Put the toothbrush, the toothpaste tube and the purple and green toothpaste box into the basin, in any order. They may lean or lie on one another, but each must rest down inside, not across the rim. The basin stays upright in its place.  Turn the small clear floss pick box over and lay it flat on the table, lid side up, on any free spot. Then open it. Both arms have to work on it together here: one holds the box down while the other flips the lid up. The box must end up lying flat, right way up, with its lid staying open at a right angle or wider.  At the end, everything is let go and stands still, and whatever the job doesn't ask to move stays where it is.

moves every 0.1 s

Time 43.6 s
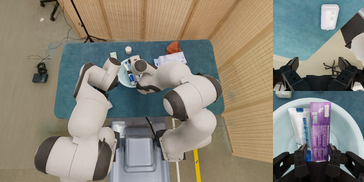C571 R494761379488593535596502528049e550631289 L431737319453582467556499417085e453622238

R506466487492506502538
R514460481485511502534
R518463479476517504524
R519465479469522507515
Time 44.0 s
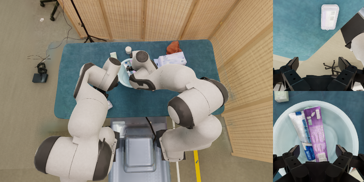C571 R496752377488597521599510511082e553627283 L431737319453582467556500417085e453622238

R517468483465525509506
R513472487463526511500
R510476489462527513500 L505509500
R506479491461528514500 L511519500
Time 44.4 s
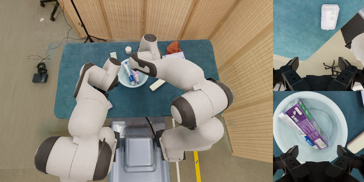C571 R503744374481598490596516477085e556627283 L431737319452582467556500417085e453622239

R503482493460530514500 L522538500
R502482494459530514500 L531555501
R500481495459530515500 L537568502
R500479496460530515500 L539574502
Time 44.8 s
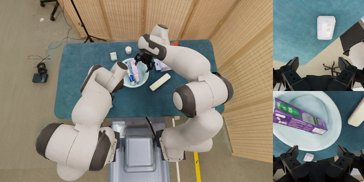C571 R506740372463585463580510441085e560632292 L439749319451581468556502417085e451621248

R500477497460530516500 L535569502
R500474497460530516500 L532562503
R500472497461530515500 L526548505499500497500
R500471497462529515500 L522538506500500497500
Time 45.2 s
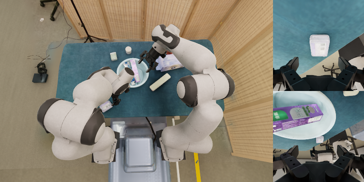C571 R509736372439562451556490418085e566637300 L447765318451581467556501417085e446623266

R500472497467525514500 L515525506
R499473496471522513500 L510516505
R498475496478516511500 L506510504
R496477495483512509500 L504507504
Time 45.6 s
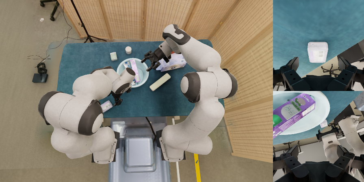C571 R510732373423543453537470412085e571640303 L449768319452581466557500418085e444625273

R495480493489507507500 L503506503
R494483492493503506500 L503506502
R494484492496501505500 L502505500
R494485492498500505500 L501503500
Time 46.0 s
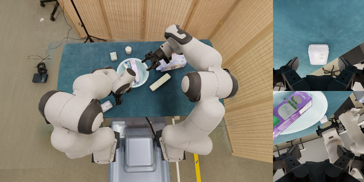C571 R510732373421539454534465413085e572640304 L450769320452582468556500417085e443625274

R494485493498500505500
R494485493499500505500
R496487494499500504500
R498491495
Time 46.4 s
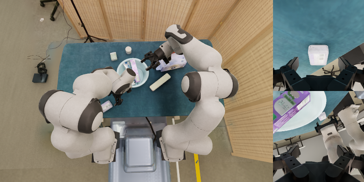C571 R509729372419535453535465413085e572640304 L450770320452582468556500417085e443625274

R499494496
R500496497
R500497497
R500499498
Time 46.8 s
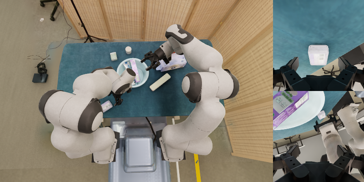C571 R509728371419535453535465413085e572639303 L450770320452582468556500417085e443625274

hold
hold
hold
R500502501
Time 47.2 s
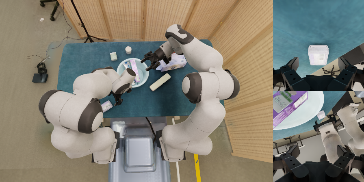C571 R509727371419535453535465413085e572639302 L450770320452582468556500417085e443625274

R500502502
R500501502
R500501502
R500501502
R500501502
R500501502 L495507497
R500501502 L490514494
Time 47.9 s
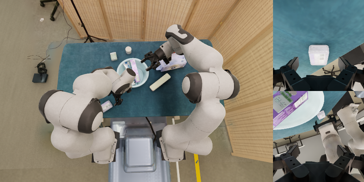C571 R509727371419535453536465413085e572639302 L450770320452582468556501417085e443625275

R500501502 L485522490
R500501502 L484529486
R500501502 L485531484
R500501502 L487530485
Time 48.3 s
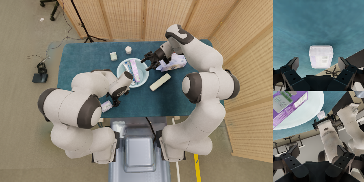C571 R509727371419535453536465413085e572639302 L445776318451582469555501416085e441626278

R500501502 L491525487
L494520490
L497515493
L498511494
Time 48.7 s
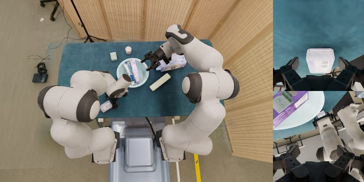C571 R509728371419535453535465413085e572639302 L442780316452582469555500416085e439628282

L499509495
L500507496
L501506496500498499460
L501505496500498499460
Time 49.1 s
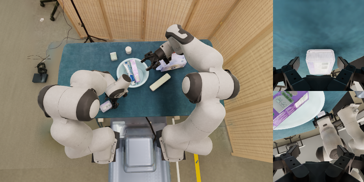C571 R509728371419535453535466413085e572639302 L442781316452582469555500417076e439628282

L501505496500498499460
L500505495500498500460
R489501500 L500505496499499500460
R478501500 L500504496499499500460
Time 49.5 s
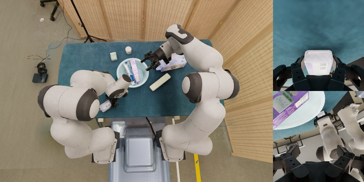C571 R508728371419535453535466413085e572639302 L442781316452582469556501417057e439628282

R458501499 L499493498500499498460
R443501499 L499482499500499496460
R429501497 L498469510504498485490
R421501496 L495456521508498476490
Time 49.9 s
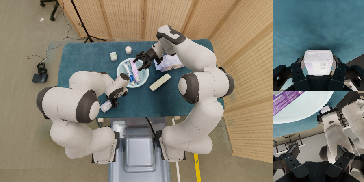C571 R492728371419535453536468413085e567640304 L444780316461586467559495419057e439627278

R419500497 L488445534514498466490
R419500498 L481438541519498462490
R425500500 L479437543522498459490
R431500502 L482437544524499456490
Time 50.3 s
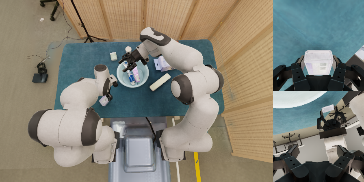C571 R467728369419535453537468413085e560641306 L441766328499598478562483423057e443621259

R442501503 L487439545524499454490
R450501504 L494440545524499453490
R463501505 L500441545522500452490
R472501505 L504440549522500452490
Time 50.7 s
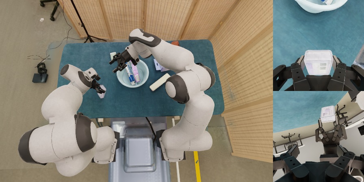C571 R452728368419535453537467413085e555644308 L435751339544590502558474423057e439620252

R483500504 L505439552522500452490
R491500503 L503441555523500452490
R495499503 L500446554522500454490
R497499502 L497451552521500457490
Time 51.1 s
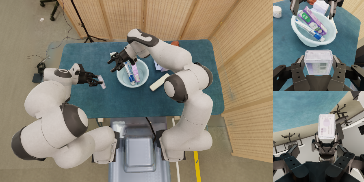C571 R450728369419535453536467413085e554645309 L435735351578559520548464420057e432621258

R497499501 L496458547519500463490
R497499500 L496462542518500468490
R497499500 L498468535516500476490
R498500500 L499471529514500481490
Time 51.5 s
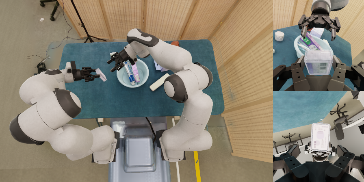C571 R449728369419535453536466413085e554646309 L433728360591532527539460417057e424625270

L500475521512501488490
L501478515511501492490
L501479511510501495490
L501480509510501496490
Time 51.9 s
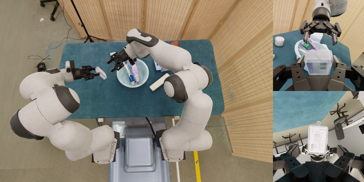C571 R449728369419535453535465413085e553646309 L433727362592526528537460416057e422627274

L501480508509501496490
L501481508509501496490
L501485507508501497490
L501490505505500498490
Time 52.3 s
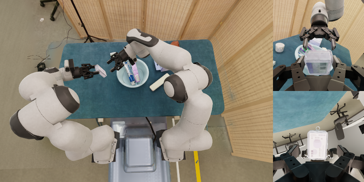C571 R449728369419535453535465413085e553646309 L433723364593522529535464414057e422627274

L501496502
hold
hold
hold
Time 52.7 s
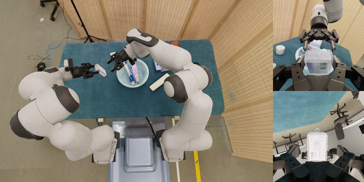C571 R449728369419535453535465413085e553646309 L433722365593521530535466413057e422627274

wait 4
R493503496
R487506493499500500500
R479510489
R474513487499501499500
R474513486
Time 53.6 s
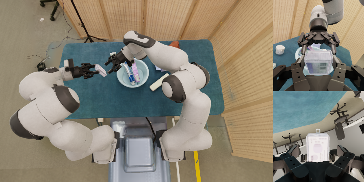C571 R443730366419535453535465413085e551647310 L433723364593521529535466413057e422627274

R476512486
R482509489
R488506491
R494503494
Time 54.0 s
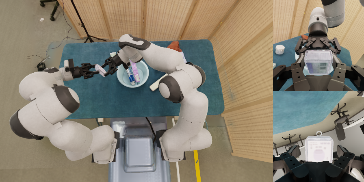C571 R438733363419535453535464413085e548648310 L433723364593521530535465413057e422627274

R497501496
R500500497499501500460
R500500498499501500460
R500500497499500500460
